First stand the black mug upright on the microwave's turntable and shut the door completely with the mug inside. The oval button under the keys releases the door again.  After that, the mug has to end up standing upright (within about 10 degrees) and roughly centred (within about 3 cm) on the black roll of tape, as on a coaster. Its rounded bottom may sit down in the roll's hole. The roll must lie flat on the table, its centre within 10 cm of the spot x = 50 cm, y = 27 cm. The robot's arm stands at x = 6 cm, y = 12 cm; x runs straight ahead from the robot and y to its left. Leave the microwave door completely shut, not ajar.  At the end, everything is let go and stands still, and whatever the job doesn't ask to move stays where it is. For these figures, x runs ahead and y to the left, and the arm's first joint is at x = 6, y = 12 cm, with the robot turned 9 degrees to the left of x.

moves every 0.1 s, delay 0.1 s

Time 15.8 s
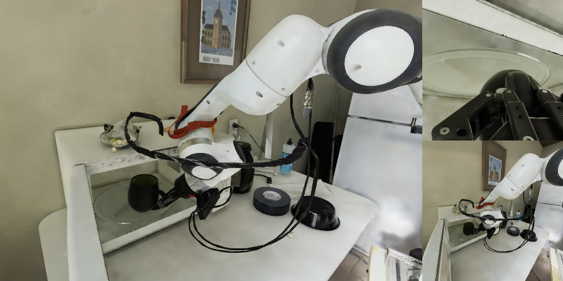C517 R460609414431567526462497407018e559489345

R511515503501503495490
R511513503501503496490
R511510503501503496490
R511507503501503496490
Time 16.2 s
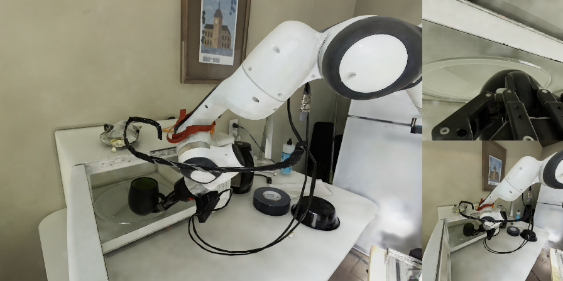C517 R460612414432568526462498408018e557490345

R511505503501503496490
R511504503501503497490
R512504503501503497490
R511504502501503496490
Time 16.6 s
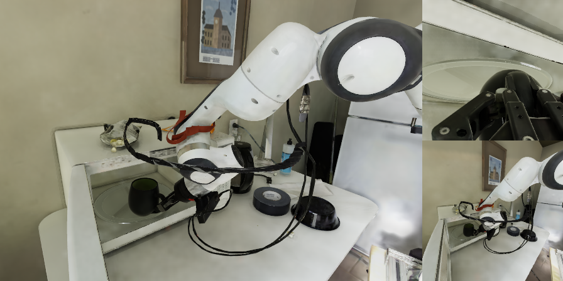C517 R461613415432568527461498408018e557491344

R509503500501502497490
R507503499
R506503499
R505503499
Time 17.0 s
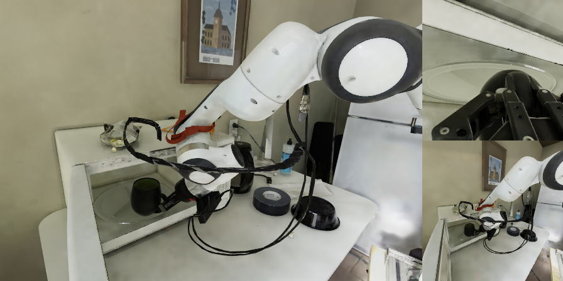C517 R462613415434569529459499409018e557491343

R505503499
R504503499
R504503499
R504503499
R504503499
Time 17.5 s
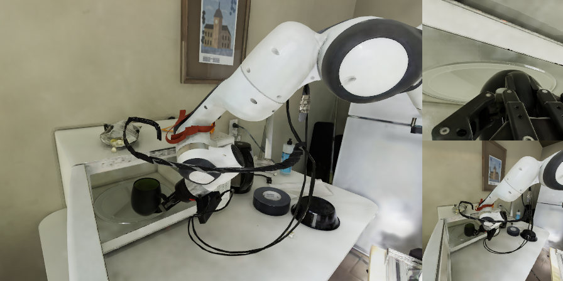C517 R462613415434569529459499409018e557491343

R504503499
R504503499
R504503499
R504503499
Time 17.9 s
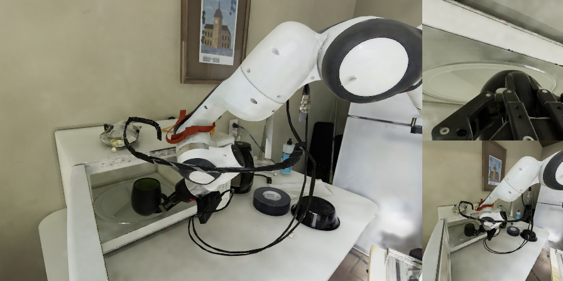C517 R463613415434569529459500409018e557491343

R503503499
R501502499
hold
hold
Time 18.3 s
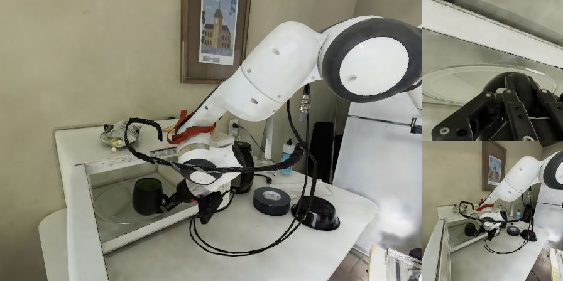C517 R463613415435570529459500409018e557491343

hold
R499501500500499500531
R499501500500499500531
R499501500500499500531
R495497501500499501522
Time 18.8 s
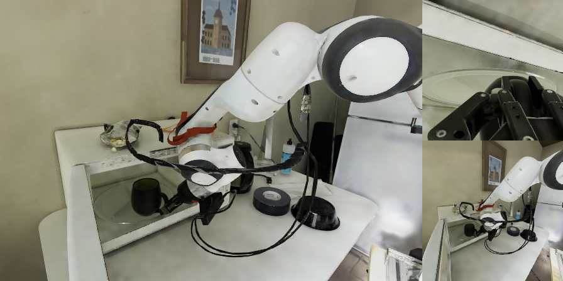C517 R466615414436571529459500409037e557491343

R491493501501499502512
R490493501
R491494501
R493495501
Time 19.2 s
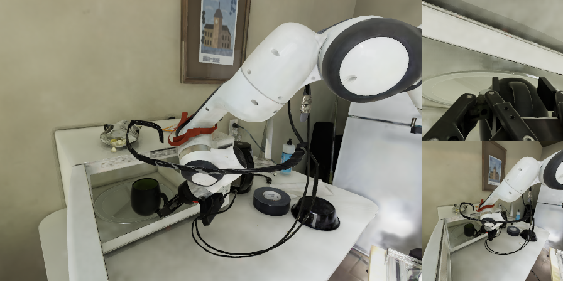C517 R465615415435570529459500409050e557491343

R496497501
hold
hold
hold
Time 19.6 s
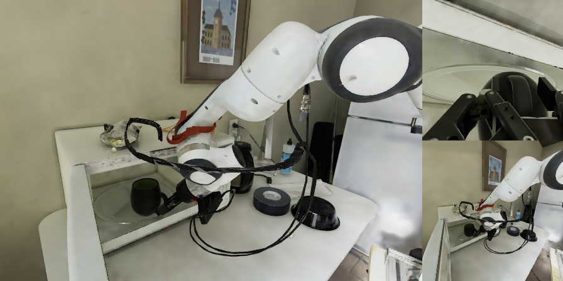C517 R463613415434569529460500409050e557490343

hold
R514495494
R527489488
R539482481
R547473475499499500500
R548462470498494500460
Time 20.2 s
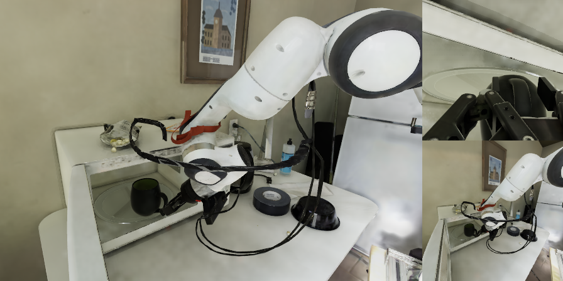C517 R468612413435570530460502408050e559487341

R548454466497490500460
R543445462497484499460
R540439458497480499463
R536435454496478498474
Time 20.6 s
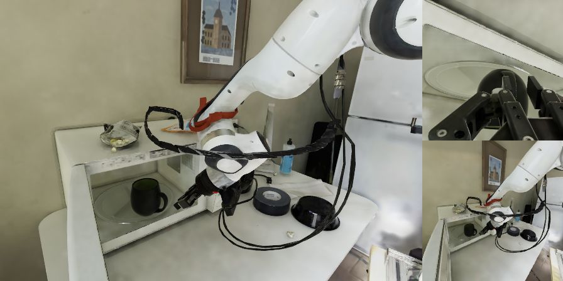C517 R479602407435572524470504405021e571475339

R535434453495478498484
R536434454496478498494
R537436455496478498500
R535443458496480498500
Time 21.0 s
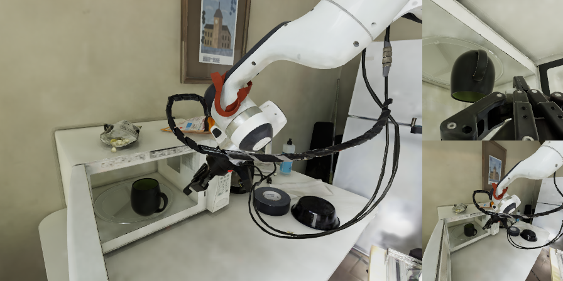C517 R486585397434575507494504400000e590463339

R533449461495482498500
R529460468495487498500
R525469473496490499500
R519481481497494499500
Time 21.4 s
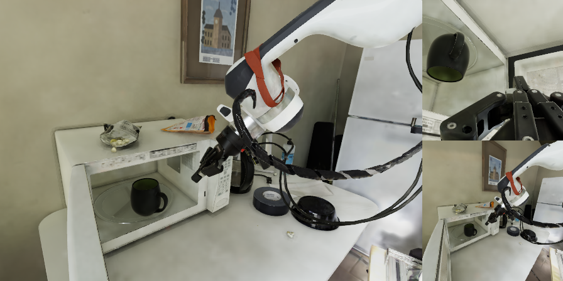C517 R492570388436577494513503401000e608457338

R513491487497497499500
R509496491
R506499494
R505499495
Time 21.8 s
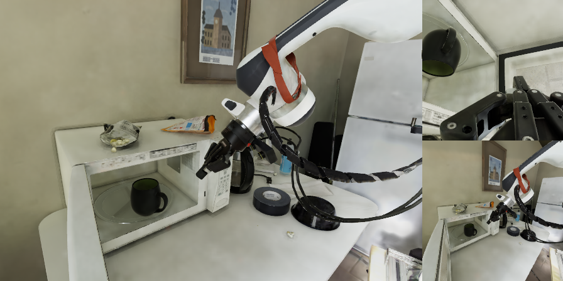C517 R495567385436577491517502401000e615456337

R505499496
R504498497
R503497498
R502497498
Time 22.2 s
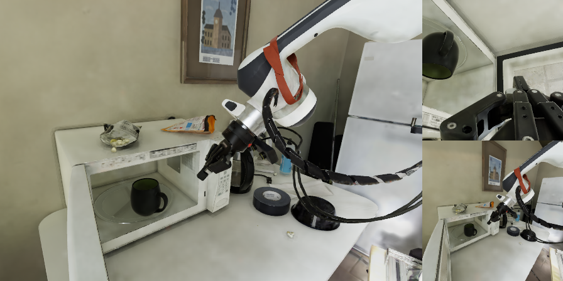C517 R496567384437577490516500401000e615456337

R501498499
hold
hold
hold
